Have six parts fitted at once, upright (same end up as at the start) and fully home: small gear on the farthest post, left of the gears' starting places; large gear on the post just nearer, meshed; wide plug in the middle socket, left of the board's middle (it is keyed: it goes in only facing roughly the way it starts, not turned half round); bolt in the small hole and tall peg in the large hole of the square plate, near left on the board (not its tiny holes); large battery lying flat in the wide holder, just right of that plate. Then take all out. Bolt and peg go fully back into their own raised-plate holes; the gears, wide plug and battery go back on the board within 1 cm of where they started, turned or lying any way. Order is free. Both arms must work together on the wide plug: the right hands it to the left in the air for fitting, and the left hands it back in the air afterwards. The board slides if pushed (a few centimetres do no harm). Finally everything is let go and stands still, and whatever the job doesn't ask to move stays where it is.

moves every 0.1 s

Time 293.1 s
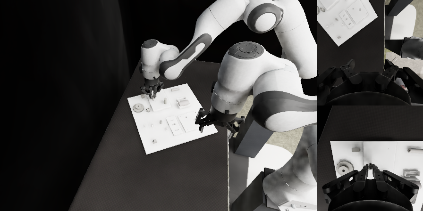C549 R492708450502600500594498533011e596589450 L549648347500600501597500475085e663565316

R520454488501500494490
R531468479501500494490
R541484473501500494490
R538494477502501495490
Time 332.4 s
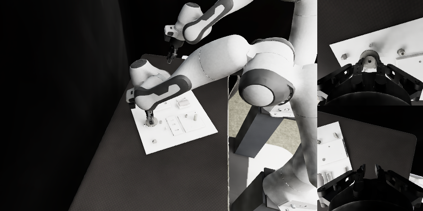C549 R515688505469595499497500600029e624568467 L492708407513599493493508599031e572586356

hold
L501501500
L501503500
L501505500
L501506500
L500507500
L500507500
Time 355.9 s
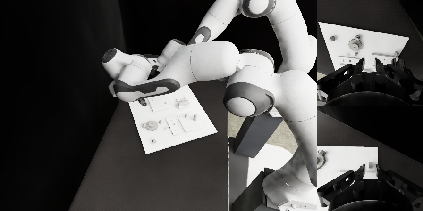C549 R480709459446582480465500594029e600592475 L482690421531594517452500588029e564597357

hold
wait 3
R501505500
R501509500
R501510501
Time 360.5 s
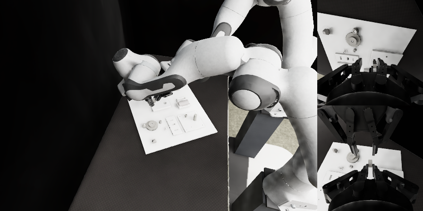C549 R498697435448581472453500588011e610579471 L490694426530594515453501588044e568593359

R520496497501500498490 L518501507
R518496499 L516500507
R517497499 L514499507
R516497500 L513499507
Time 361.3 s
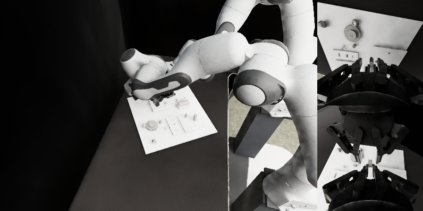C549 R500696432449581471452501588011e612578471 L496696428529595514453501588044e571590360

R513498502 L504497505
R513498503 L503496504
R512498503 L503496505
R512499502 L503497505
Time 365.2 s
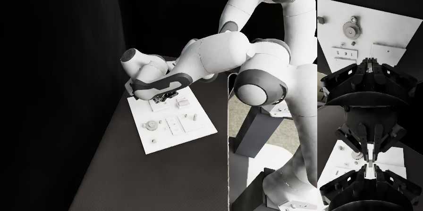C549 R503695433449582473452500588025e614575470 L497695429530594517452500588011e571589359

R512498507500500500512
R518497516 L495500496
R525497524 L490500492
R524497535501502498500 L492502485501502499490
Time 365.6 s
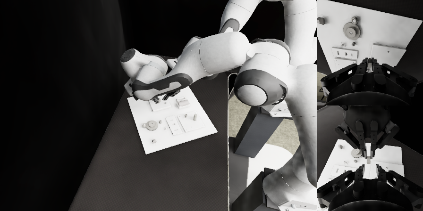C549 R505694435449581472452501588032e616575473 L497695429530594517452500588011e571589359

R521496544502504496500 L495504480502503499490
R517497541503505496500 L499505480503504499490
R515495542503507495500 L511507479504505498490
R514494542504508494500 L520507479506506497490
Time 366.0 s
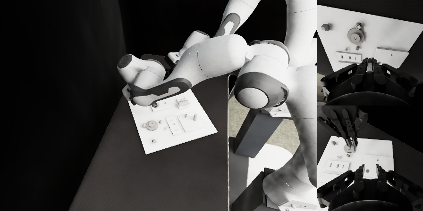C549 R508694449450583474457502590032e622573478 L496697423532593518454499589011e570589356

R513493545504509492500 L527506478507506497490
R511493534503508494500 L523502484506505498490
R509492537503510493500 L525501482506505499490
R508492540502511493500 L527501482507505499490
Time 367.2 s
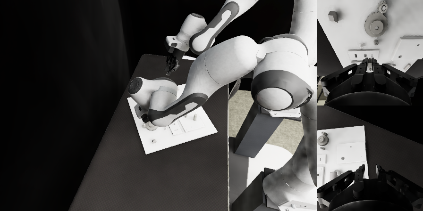C549 R512691482460591488476502597032e627569474 L512705409539589525463490592011e575580349

R504490541503512493500 L509508495504502500490
R504490533502510495500 L507506497503502500490
R503490529502509495500 L505504498503502500490
R503491524502508496500 L503502499503501500490
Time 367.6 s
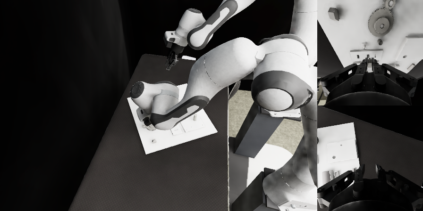C549 R513690494464593492484502599032e627569475 L515708407540588525464489593011e575580348

R502491522502508496500 L502501500503501501490
R502491519502508497500
R502491516501507497500 L501500501
R501492513501506497500 L501499501
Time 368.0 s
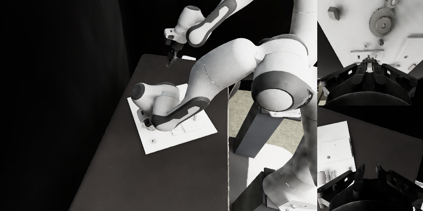C549 R514690500467594495488501599032e627569475 L515709407540588526465489593011e575580348

R501492511501506498500 L501499501
R500493510501506498500
R501493510501506498500 L501499501
R501494510501505498500 L501499501
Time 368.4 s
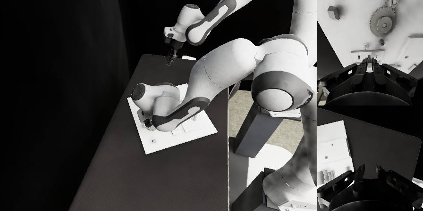C549 R514689503468595496490501600032e627569475 L515709406540588526465489593011e575580348

R500494507501505499500 L500498502
R499494504501504499500 L500498502
R499495501500504499500 L500497502
R499495500500503499500 L500497502
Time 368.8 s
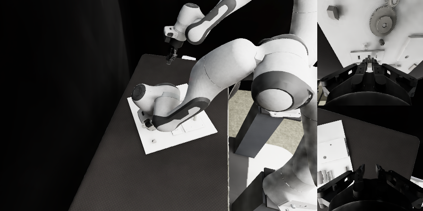C549 R514689504469595497491501600032e627570475 L516709407540588526465488593011e575580348

R499495501500503499500 L500497501
R499495501500503500500 L500498500
R499495501501503500500
R500496500
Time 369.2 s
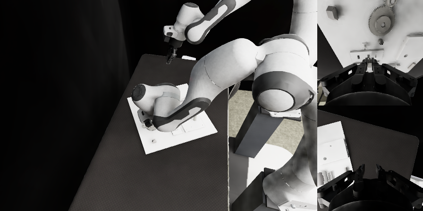C549 R514688505469595497493501600032e626570475 L515709407539588527465487593011e575580348

R501497500
R502497500
R503498500
R503500500
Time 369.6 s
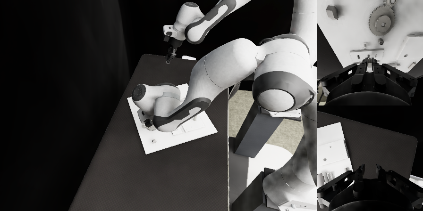C549 R513687505469595498494500600032e626569474 L516709407539588527465487593011e575580348

R503501500
R503502499
R503502499
R503501499
hold
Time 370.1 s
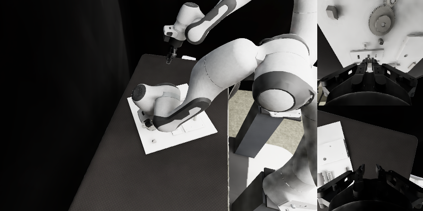C549 R514688505469595498494500600032e627569474 L516709407539588527465487593011e575580348

hold
hold
hold
hold
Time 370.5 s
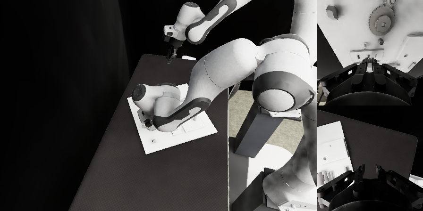C549 R514688505469595498494500600032e627569474 L516709407539588527465487593011e575580348

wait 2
L498503501
L497505501500501500490
L497507501
L497509501
L497511501
L497512501
L497511501
L497510501
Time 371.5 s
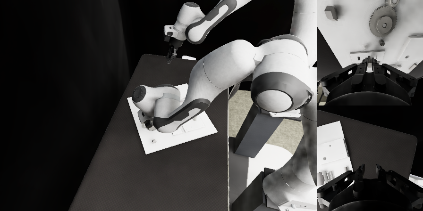C549 R514688505469595499494500600032e627569474 L516711407539588527466487593011e574580348

L496509500
L496509500
L495508499
L495508498
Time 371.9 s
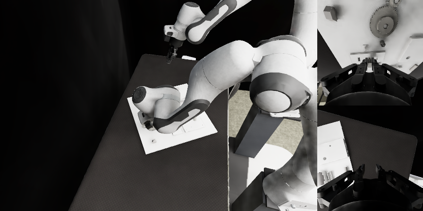C549 R514688505469595499494500600032e627569474 L516711406539588527466487593011e574581348

L495507498
L495507499
L495506500
L496506500
L496505500
L496505500
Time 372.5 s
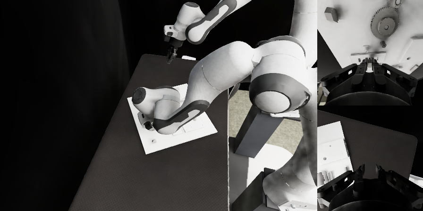C549 R514687505469595499494500600032e627569474 L515712406539588527466487593011e573581348

L496505500
L496504500
L496504500
L496504500
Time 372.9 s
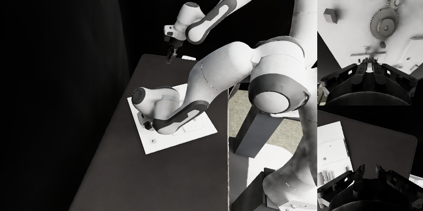C549 R514687505469595499494500600032e627569474 L515712406539588527466486593011e573581348

L497504500
L498500501
L499495502
L500491503
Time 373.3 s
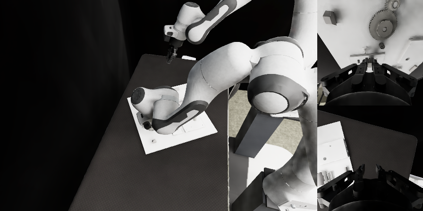C549 R514687505469595499494500600032e627569474 L514712406539588528466486593011e573582348

L502487504
L503487503
L505488502
L506489502
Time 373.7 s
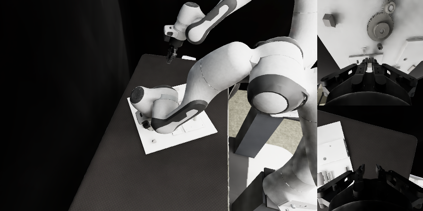C549 R514687505469595499494500600032e627569474 L513712407538588528466485593011e573582348

L507490501
L507490501
L507490501
L507490501
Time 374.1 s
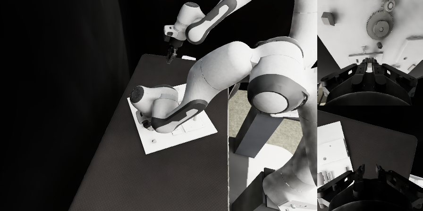C549 R514688505469595498494500600032e627569474 L514711407539588528467485593011e573582348

L505491500
L503494498
L502497497
L502500496
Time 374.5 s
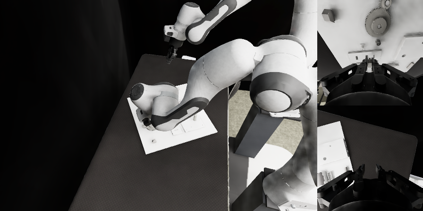C549 R514688505469595498494500600032e627569474 L514708408540587528466486593011e574581348

L502502497
L502502498
L501502499
hold
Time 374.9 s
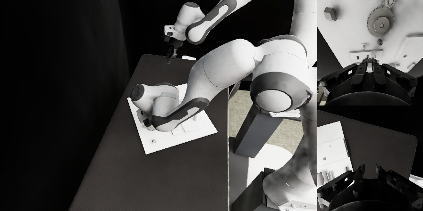C549 R514688505469595498494500600032e627569474 L515709407540587527466487593011e574580348

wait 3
L499502500
L500505500
L500507500
L499509500
L498509501
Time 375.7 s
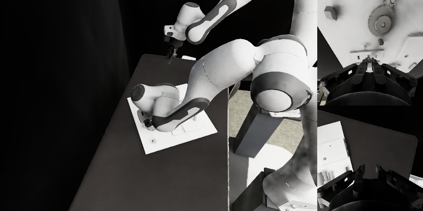C549 R514688505469595498494500600032e627569474 L515709407540587527466487593011e574580348

L497510501
L497510501
L496511501
L496511501
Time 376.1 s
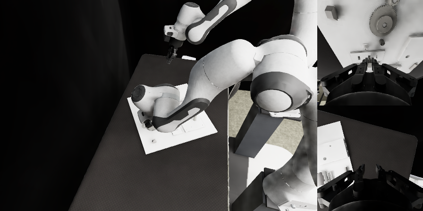C549 R514688505469595498494500600032e627569474 L516710406540588526466487593011e574580348

L495512501
L495512500
L494512500
L494510500
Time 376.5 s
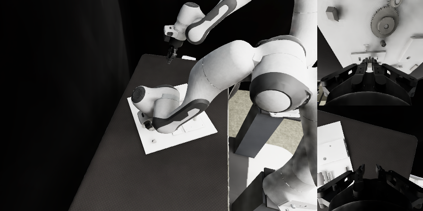C549 R514688505469595498494500600032e627569474 L516711406540588526465488593011e574581348

L495509501
L495508502
L495508502
L495508502
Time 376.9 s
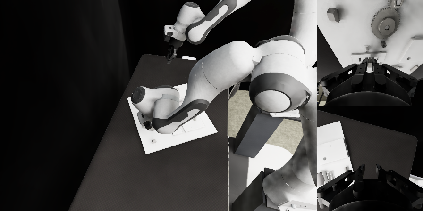C549 R514688505469595498494500600032e627569474 L515712405540588526465488593011e574581348

L496507502
L496505503
L497504503
L497504503
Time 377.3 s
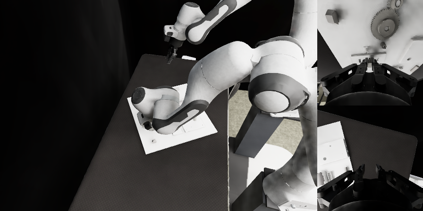C549 R514688505469595498494500600032e627569474 L515712406540588526466487593011e573581348

L497504502
L498504502
L498504502
L500500503
L501497504
L502492505
L502488507
L502488506
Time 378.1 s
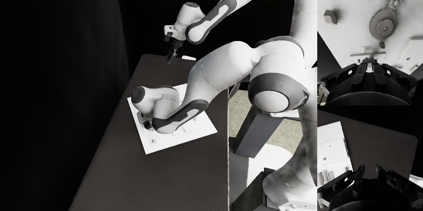C549 R514688505469595498494500600032e627569474 L515712406539588526467487593011e573581348

L503489505
L503490503
L504490502
L504490501
L504491501
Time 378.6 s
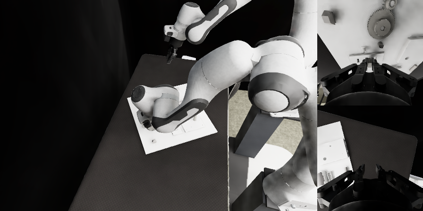C549 R514688505469595498494500600032e627569474 L514712407539588527467486593011e573581349

L504491501
L504492501
L505494500
L504497499
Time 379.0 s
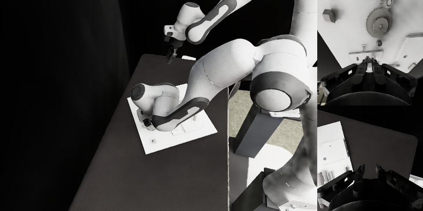C549 R514688505469595498494500600032e627569474 L514709408539588527467486593011e574581348

L503499499
L503501499
L502501499
hold
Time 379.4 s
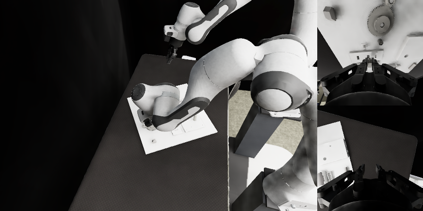C549 R514688505469595498494500600032e627569474 L515709407540588526467487593011e574580348

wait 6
L500503500
L499505500
L499507500
L499508501
L498509501
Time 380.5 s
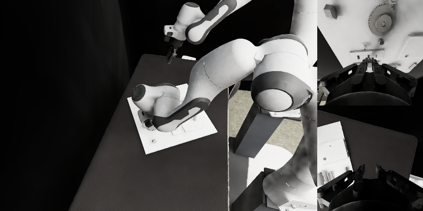C549 R514688505469595498494500600032e627569474 L516710407540587527466487593011e575580348

L497510501
L496511501
L495512501
L494512501
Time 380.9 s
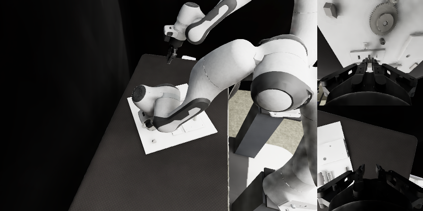C549 R514688505469595498494500600032e627569474 L517710407541587527466488593011e574580348

L493512500
L493512499
L492512499
L493511500
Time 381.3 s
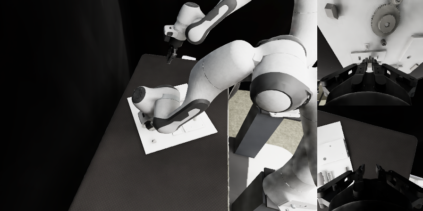C549 R514688505469595498494500600032e627569474 L516711406541587527465488593011e574581348

L493510500
L493509501
L493509502
L494509502
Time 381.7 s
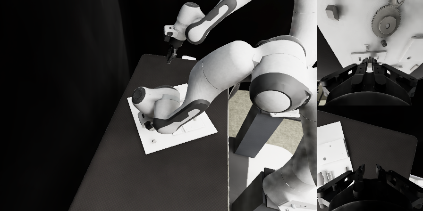C549 R514688505469595498494500600032e627569474 L516712406540587527465488593011e574581348

L494508502
L496506502
L496505502
L496505502
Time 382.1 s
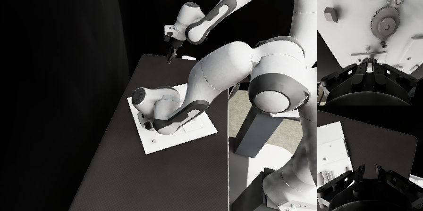C549 R514688505469595498494500600032e627569474 L515712406540588527466487593011e573581348

L497505502
L498505501
L498505501
L499505501
L498500502
L498496504
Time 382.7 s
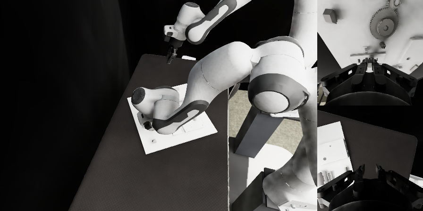C549 R514688505469595498494500600032e627569474 L515712406540588527466486593011e573581348

L498492505
L500488506
L502488505
L503489503
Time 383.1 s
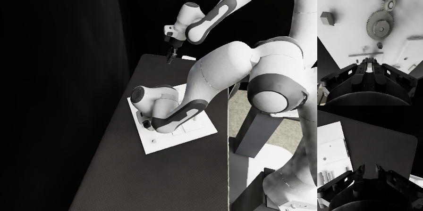C549 R514688505469595498494500600032e627569474 L514712407539588528467485593011e573582349

L504490501
L505491500
L505491499
L505491499
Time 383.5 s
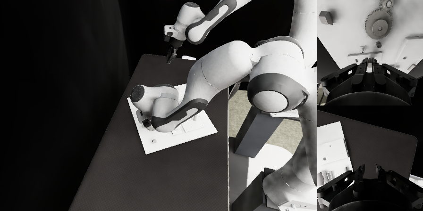C549 R514688505469595498494500600032e627569474 L514711408539588528467485593011e573582349

L504493498
L503495498
L502498497
L502501497
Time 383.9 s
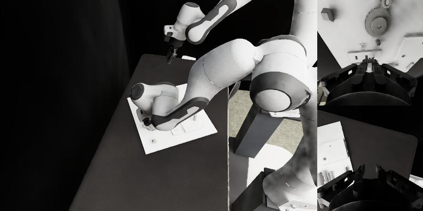C549 R514688505469595498494500600032e627569474 L514709408540587528466486593011e574581348

L502502497
L502503497
L501502498
hold
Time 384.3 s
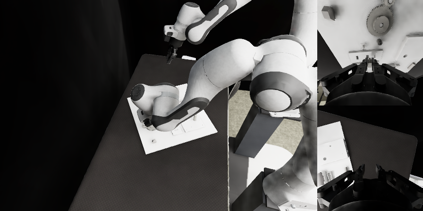C549 R514688505469595498494500600032e627569474 L515709408540587527466487593011e574581348

hold
hold
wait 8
L499503500
L500505500
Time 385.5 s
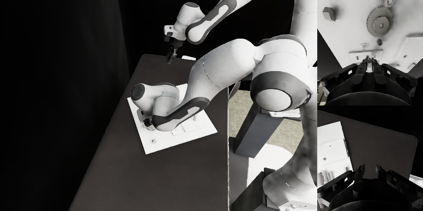C549 R514688505469595498494500600032e627569474 L515709408540588527466487593011e574580348

L500506500
L500508500
L500508500
L499509501
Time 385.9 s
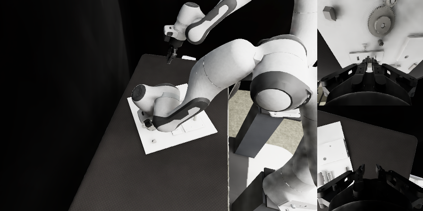C549 R514688505469595498494500600032e627569474 L515710407539588527466487593011e574580349

L498509501
L498509501
L497510501
L497510500
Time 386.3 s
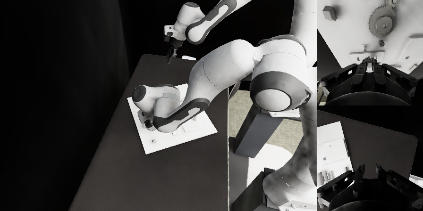C549 R514688505469595498494500600032e627569474 L515711407539588527466487593011e574581349

L496510499
L496509499
L496508499
L496507500
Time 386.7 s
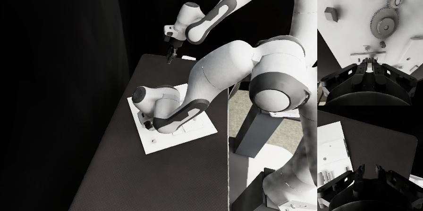C549 R514688505469595498494500600032e627569474 L515712406539588526465488593011e574581349

L497506501
L497506502
L497506502
L497506502
L497505502
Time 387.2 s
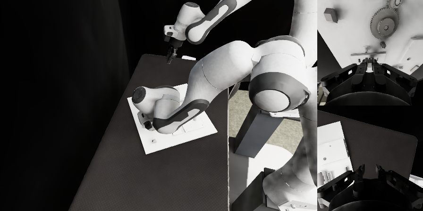C549 R514688505469595498494500600032e627569474 L515712406539588526466487593011e574581349

L497505502
L498501503
L499497504
L499492505
L500488506
L500488506
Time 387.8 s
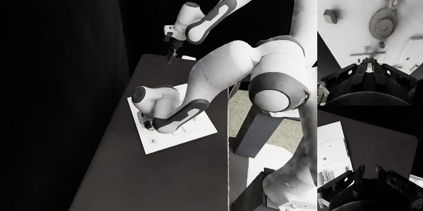C549 R514688505469595498494500600032e627569474 L515712406539588527467487593011e574581349

L502489505
L503490504
L504491503
L504491503
L504491503
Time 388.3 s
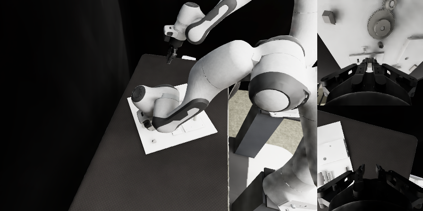C549 R514688505469595498494500600032e627569474 L514712407539588527467486593011e574581349

L504491502
L503492502
L502494501
L502497501
